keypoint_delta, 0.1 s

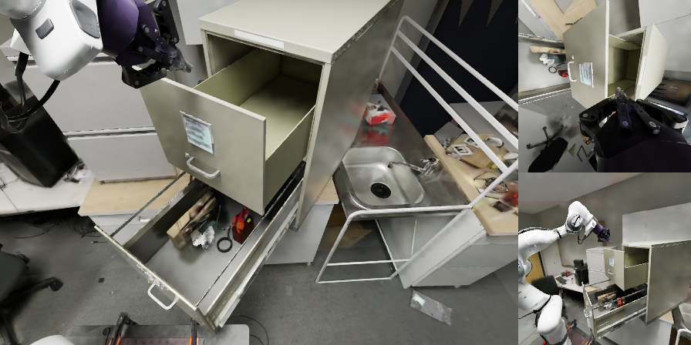R -129 196 410, 40 71 59, 41 -71 58, 0. Camera 1006, 0 75 66, 100 0 0

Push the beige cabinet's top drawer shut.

R489540481503489512498494506
